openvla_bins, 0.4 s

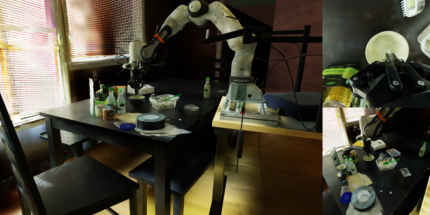R -169 -102 1576, 0 96 26, 92 10 -38, 9. Camera 427, 0 -96 -27

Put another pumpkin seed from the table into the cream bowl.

128 128 128 128 128 128 0
